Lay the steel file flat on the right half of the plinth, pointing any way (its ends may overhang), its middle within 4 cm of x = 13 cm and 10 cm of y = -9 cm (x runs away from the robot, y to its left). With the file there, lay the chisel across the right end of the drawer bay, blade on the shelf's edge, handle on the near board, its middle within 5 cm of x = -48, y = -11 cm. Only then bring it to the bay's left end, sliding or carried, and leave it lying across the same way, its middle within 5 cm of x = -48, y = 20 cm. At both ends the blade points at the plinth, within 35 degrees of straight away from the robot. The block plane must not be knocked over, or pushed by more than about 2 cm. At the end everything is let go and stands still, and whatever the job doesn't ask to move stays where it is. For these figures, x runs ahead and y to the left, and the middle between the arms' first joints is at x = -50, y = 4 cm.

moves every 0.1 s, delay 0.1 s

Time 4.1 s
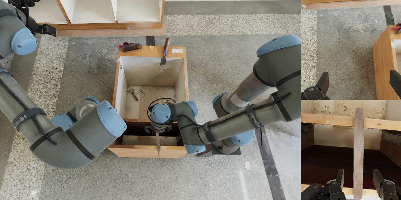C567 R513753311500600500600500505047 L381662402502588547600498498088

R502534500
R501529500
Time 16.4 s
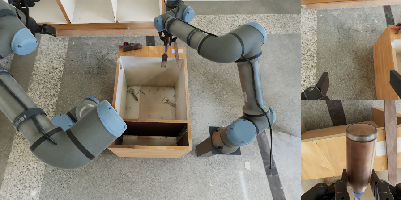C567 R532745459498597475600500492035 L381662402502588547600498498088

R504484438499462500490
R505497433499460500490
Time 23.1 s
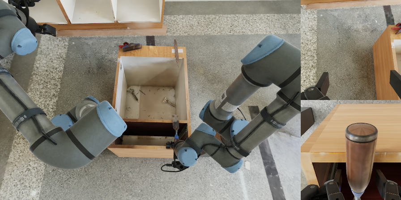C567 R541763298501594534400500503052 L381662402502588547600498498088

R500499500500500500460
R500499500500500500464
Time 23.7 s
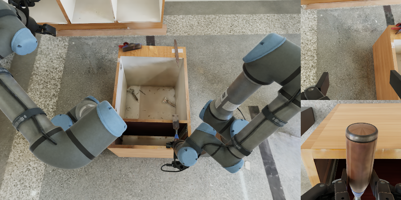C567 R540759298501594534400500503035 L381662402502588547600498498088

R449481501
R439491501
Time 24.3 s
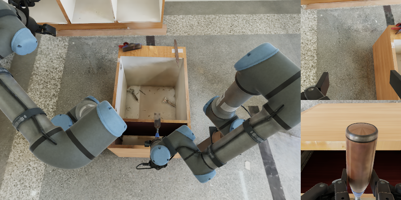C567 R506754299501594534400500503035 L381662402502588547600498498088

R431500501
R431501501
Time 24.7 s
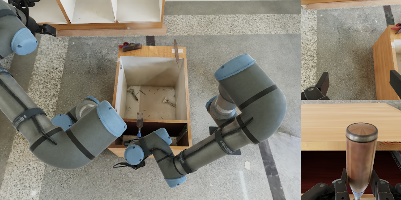C567 R480754299501594534400500503035 L381662402502588547600498498088

R448511502
R459518501
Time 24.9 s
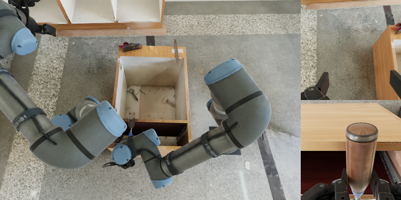C567 R469755300501594534400500503035 L381662402502588547600498498088

R481520501
R491517500
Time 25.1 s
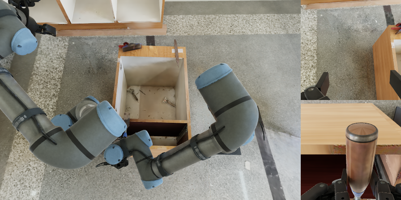C567 R464759300501594534400500503035 L381662402502588547600498498088

R501511500
R501508500
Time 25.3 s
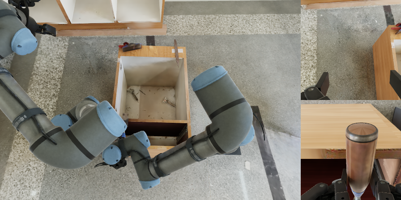C567 R464761300501594534400500503035 L381662402502588547600498498088

R501504500
R501503500
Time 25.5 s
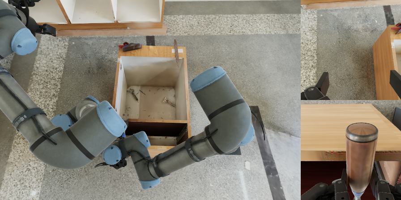C567 R464762300501594534400500503035 L381662402502588547600498498088

R501502500
hold
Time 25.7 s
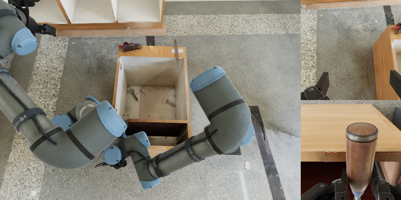C567 R464762300501594534400500503035 L381662402502588547600498498088

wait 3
R500500500500499501522
R500500500500499501522
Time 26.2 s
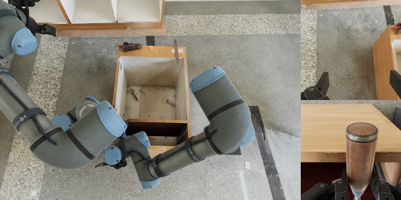C567 R464762300501594534400500503035 L381662402502588547600498498088

R500499500500499500522
R499498500500500500517
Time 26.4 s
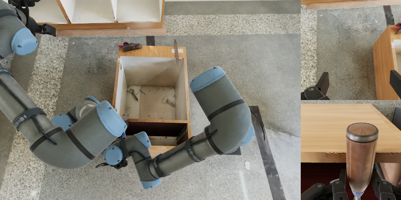C567 R465762300501594534400500502052 L381662402502588547600498498088

R499492498
R500487496
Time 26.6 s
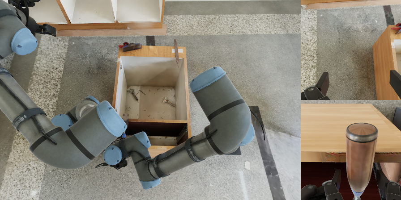C567 R464762300501594534400500503056 L381662402502588547600498498088

R502470490
R503457485
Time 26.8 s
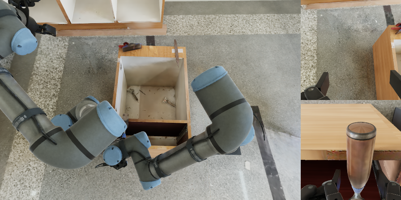C567 R465758299501594535400500503056 L381662402502588547600498498088

R509452483
R514458485
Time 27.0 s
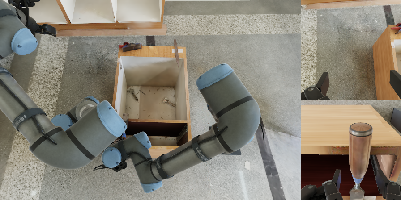C567 R466749295501594535400500503056 L381662402502588547600498498088

R515472489
R513483493
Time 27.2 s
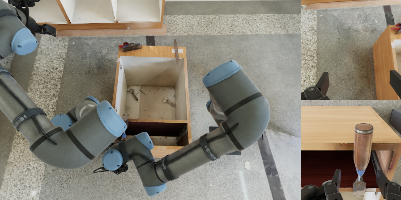C567 R469742293500594534400500503056 L381662402502588547600498498088

R507494497
R503497499
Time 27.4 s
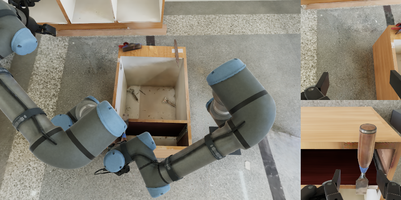C567 R470741292500594534400500503056 L381662402502588547600498498088

hold
hold
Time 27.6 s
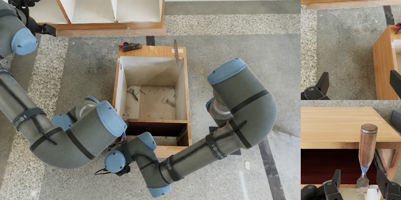C567 R470741292501594534400500503056 L381662402502588547600498498088

hold
hold
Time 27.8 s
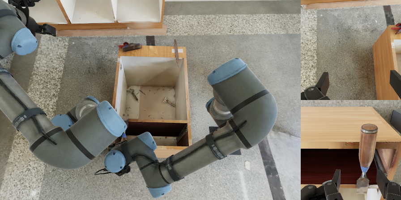C567 R470741292501594534400500502056 L381662402502588547600498498088

hold
hold
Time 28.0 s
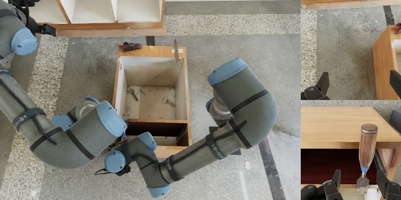C567 R470741292500594534400500502056 L381662402502588547600498498088

hold
hold
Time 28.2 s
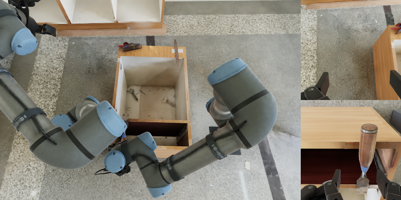C567 R470741292500594534400500502056 L381662402502588547600498498088

hold
hold
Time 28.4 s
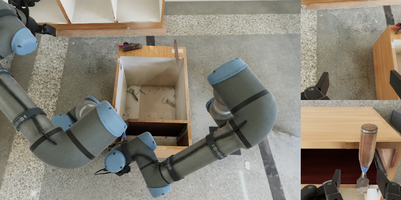C567 R470741292500594534400500502056 L381662402502588547600498498088

hold
hold
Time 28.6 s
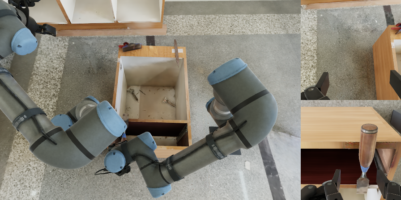C567 R470741292501594534400500502056 L381662402502588547600498498088

done
